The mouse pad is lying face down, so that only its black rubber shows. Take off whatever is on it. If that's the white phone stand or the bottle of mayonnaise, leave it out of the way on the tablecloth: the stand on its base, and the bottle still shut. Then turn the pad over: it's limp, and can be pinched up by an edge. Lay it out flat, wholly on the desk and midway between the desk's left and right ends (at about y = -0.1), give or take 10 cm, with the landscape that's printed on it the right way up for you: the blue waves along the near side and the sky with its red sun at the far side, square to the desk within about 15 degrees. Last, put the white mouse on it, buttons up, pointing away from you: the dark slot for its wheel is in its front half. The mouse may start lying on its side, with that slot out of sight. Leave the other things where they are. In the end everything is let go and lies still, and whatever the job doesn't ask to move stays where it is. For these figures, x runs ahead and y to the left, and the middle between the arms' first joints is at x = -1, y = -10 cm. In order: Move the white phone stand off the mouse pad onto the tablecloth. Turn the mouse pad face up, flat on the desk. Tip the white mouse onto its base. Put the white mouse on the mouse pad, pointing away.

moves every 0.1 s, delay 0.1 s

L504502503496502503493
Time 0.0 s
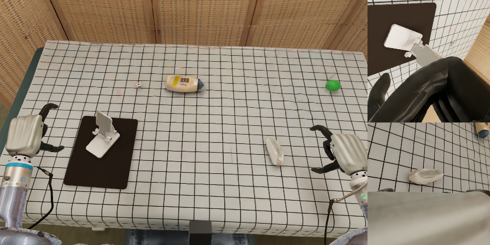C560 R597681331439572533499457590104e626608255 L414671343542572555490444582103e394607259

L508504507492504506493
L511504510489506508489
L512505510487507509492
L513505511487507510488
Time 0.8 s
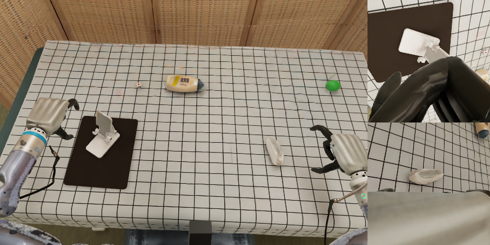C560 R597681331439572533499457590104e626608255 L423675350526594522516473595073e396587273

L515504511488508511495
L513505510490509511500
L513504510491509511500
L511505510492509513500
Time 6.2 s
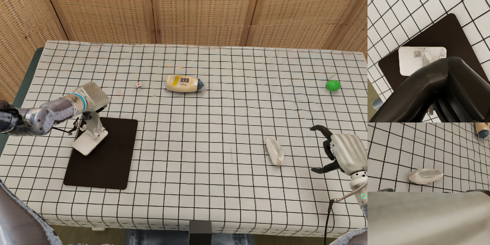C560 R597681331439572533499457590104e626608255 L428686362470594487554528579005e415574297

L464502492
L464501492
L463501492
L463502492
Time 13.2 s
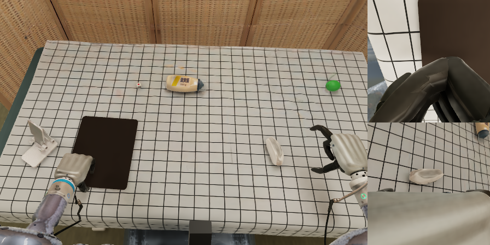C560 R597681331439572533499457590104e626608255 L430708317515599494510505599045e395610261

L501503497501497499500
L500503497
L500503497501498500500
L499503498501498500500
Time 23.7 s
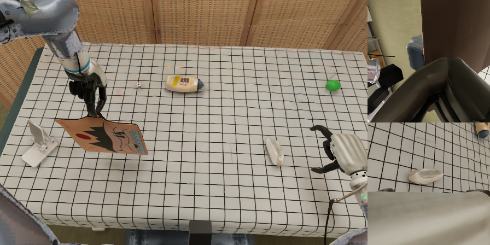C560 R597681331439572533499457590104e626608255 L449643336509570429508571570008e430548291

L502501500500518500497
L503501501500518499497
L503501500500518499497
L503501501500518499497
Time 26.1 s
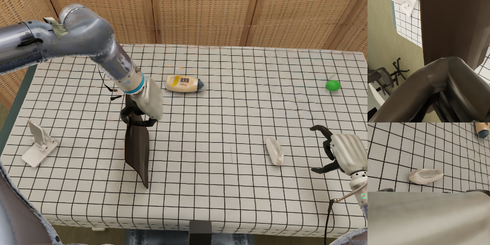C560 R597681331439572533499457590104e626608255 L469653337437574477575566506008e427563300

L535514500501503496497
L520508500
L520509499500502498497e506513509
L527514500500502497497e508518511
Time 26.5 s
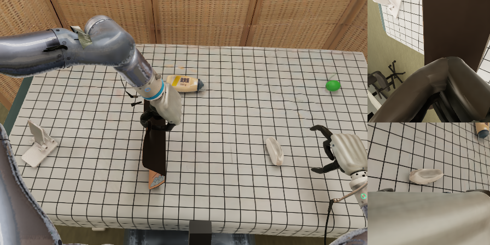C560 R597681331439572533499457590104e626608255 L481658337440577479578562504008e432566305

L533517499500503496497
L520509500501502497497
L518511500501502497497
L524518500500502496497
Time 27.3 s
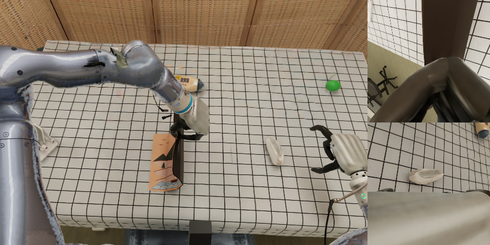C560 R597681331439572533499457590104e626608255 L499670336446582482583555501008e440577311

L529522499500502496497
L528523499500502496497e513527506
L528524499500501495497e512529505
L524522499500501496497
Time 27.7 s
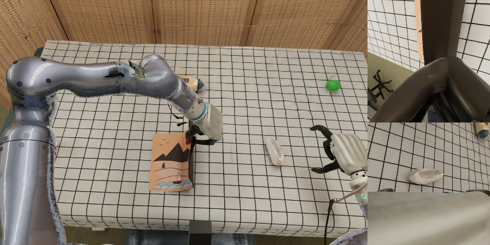C560 R597681331439572533499457590104e626608255 L511679336451585484587550498008e446586314

L524522500500500496497
L526524500500500495497
L523521499500501496497
L520518499500500497497
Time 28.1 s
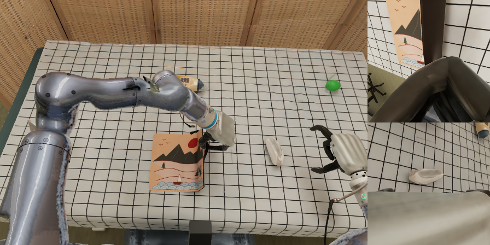C560 R597681331439572533499457590104e626608255 L520689336456588484590544498008e451596314

L518515499500500497497
L516512499500500497497
L513510499
L509506500
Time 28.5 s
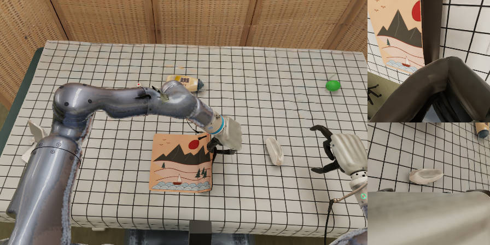C560 R597681331439572533499457590104e626608255 L527695336459590483591541498008e455602314

L508504500500501498497e503510498
L508504500e502510498
L506505499
L506505499500500499497
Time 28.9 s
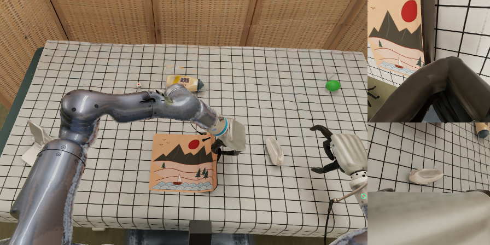C560 R597681331439572533499457590104e626608255 L530697336461591484592539498008e457605313

L507504499
L507504499
L506503500
L504501500
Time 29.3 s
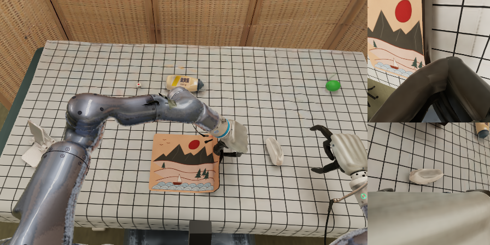C560 R597681331439572533499457590104e626608255 L532699335462591484592539498008e459607312

hold
hold
hold
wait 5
R497502501499496496500 L508506500500500499497
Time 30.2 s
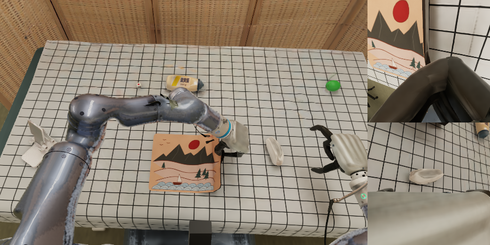C560 R597681331439572533499457590104e626608256 L533699335462591484592538498008e460608312

R495504503499491493500 L515512500
R494504504498488490494 L518518498500500496497
R493505504498487489494 L518521498499500493497
R492505505498486489495 L513522498498498492497
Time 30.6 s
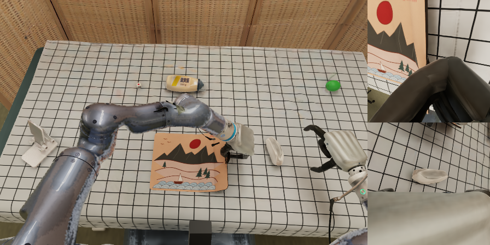C560 R594682333443579524483460590102e626605259 L539705336466593486594534497009e464613310

R492507505498485488500 L511520497498498491497
R493506505498485488500 L507512497499499495514
R493506505498485488500 L504504497498498499512
R492505505498485488494 L505497500500499500524
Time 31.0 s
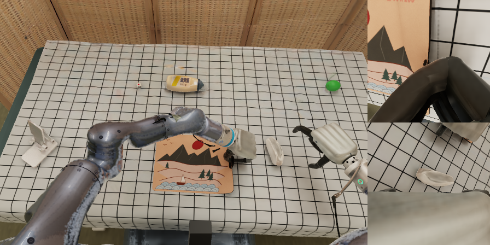C560 R591685334452587512461467586098e625601266 L542711335474595484596526497009e465622306

R492506505498486488494 L506495499500500500519
R493506505498486488500 L502485501501501500511
R493506505498486488500 L498476502500500500505
R493505505500486489500 L487475504501501500506
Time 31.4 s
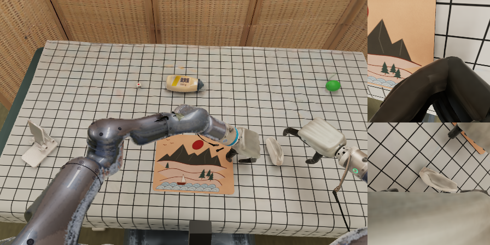C560 R588688337468595499437479575092e622596274 L545707334475595482597525498026e464619307

R493505505501485489500 L477478503501501501506
R494505504503487491500 L467487504501500501510
R494504503504489493500 L463493504501500501509
R494505501503490494500 L463496503500499501505
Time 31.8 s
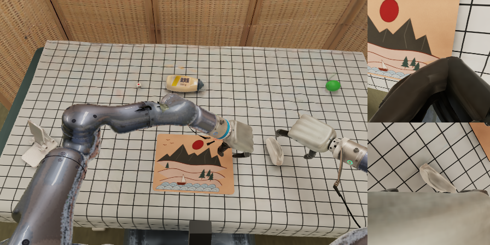C560 R585689339482598497422488561092e619594280 L536699335475595483597525497033e453613310

R494504502504490494500 L463496502500500500509
R495503503504489494500 L461498501500500500509
R495504502503490495500 L463497500499499501506
R494504502504490495500 L464497501500499501509
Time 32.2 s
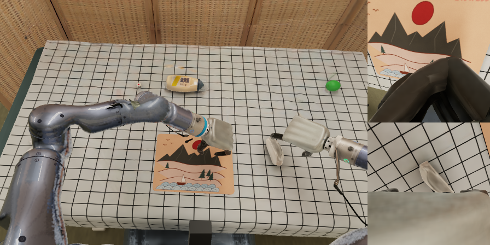C560 R583691340491600500413492548092e617595282 L521697336474595484597526497039e440612309

R494504501504490495500 L463497501500499500509
R494503502504490495500 L461497500499499500506e470506485
R496502502503494496500 L476498499e482506489
R496503501502494496500 L476498500500500501509
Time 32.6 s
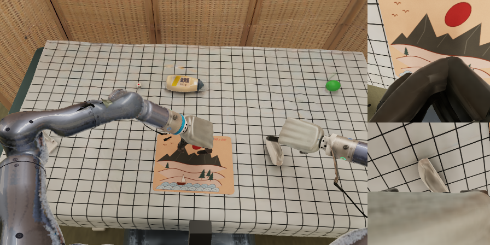C560 R582692341498600505407496537091e615596285 L509696336475595484597525498044e429612305

R495504501503491495500 L469497500500501500509
R494504503504489495500 L461497501499499500506
R496503501502494497500 L476498499
R496503501503494496500 L476498499500499501509
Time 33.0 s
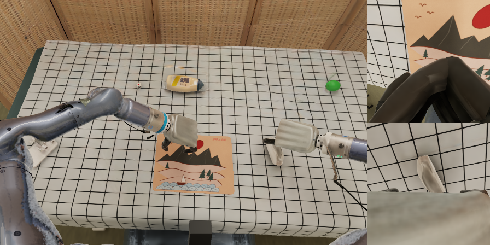C560 R580693342504599510403501525091e613597287 L496695337475595484597525498049e421613300

R496504501504491495500 L469497498500500500509
R495504502504490495500 L462497500499499501506e482504483
R494504502504490494500 L463497500499499501509
R494503502503490494500 L463497500500500500509
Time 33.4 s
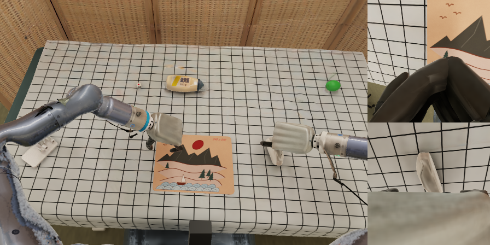C560 R578694343509598516401507514091e612598289 L484693338474595484597526497056e415613295

R495504502503490495500 L462497499499499500506
R497503501502494497500 L476498499
R496503500502495497500 L476498498499499500509
R497502501503494496500 L472497499499500500509
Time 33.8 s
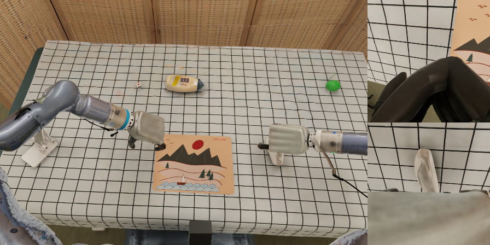C560 R577695344514597521401513503091e609598291 L473692338475595484597525497062e410613291

R497502501502494497500 L468498500499499501505
R498503501501495498500 L478498499
R498502500 L482499498499499500508
R498501499 L484498498499500500508
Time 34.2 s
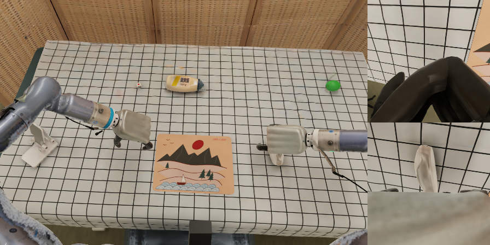C560 R576696345516596525401517497091e608599293 L463691338474595484597526497066e408612288

L485499499500500501505
L488499499e498504496
L490499499e499504496
L492500498
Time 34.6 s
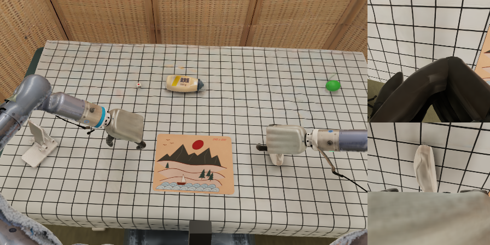C560 R576696344516595525402517496091e608599293 L458690339474595484597526498070e407612287

L492500498
L491500498
L491500499
L494500499
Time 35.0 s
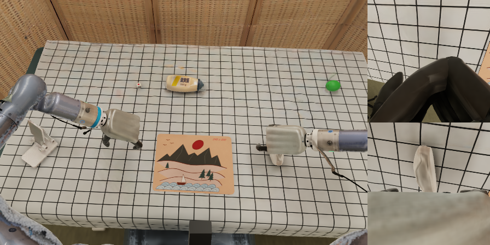C560 R576696344516596525402517496091e608599293 L456690338474595484597526497070e407612286

L497500499
L498500499
L498500499
L498500499
hold
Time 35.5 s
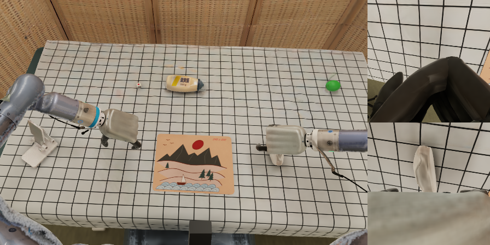C560 R576696344516596525402517496091e608599293 L454690338474595484597526498070e406612286

hold
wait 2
R500512499
R499524499
R496527498
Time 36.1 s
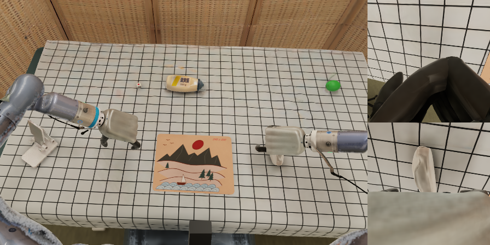C560 R576699344516595525402517496091e607602293 L454690338474595484596526498070e406612286

R492525498
R489514497
R487504497
R487496500
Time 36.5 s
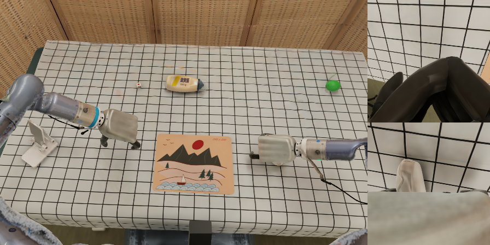C560 R572708342515596525402517495091e605609293 L454690338474595484596526498070e406612286

R489494501
R494495502
R495497501
R494497501
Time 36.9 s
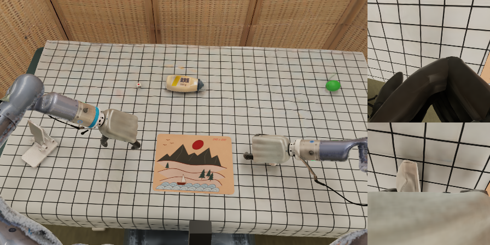C560 R568707342515596525402517495091e605606294 L454690338474595484596526498070e406612286

R493497501
R496497502
R496498502
R495498501
